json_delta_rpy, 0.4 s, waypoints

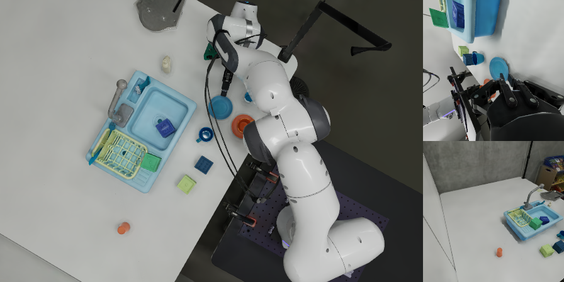R 457 -309 36, -19 74 -65, 17 -63 -76, 20. Camera 391 -66 1319, 1 -4 -100, -88 -48 1

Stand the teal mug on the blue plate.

{"arm": {"position": {"x": -1.3, "y": 33.7, "z": 65.6}, "rotation": {"roll": -13.9, "pitch": -8.6, "yaw": 7.9}, "grip": 0.72}}
